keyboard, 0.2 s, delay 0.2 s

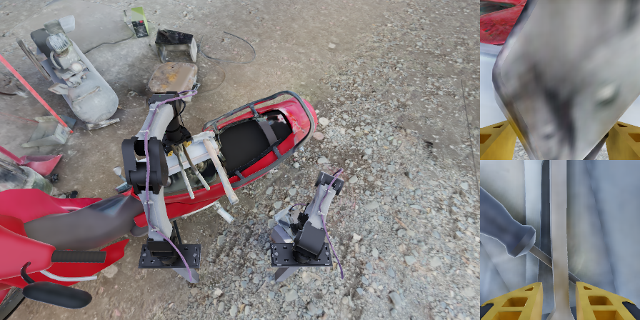R 308 1354 401, -3 99 11, 94 0 34, 19. L -244 824 567, -4 100 -3, 78 5 62, 59. Camera 1544, 0 85 53, 100 0 0

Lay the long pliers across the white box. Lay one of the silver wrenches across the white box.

R> s1 x1 L> r1 x41
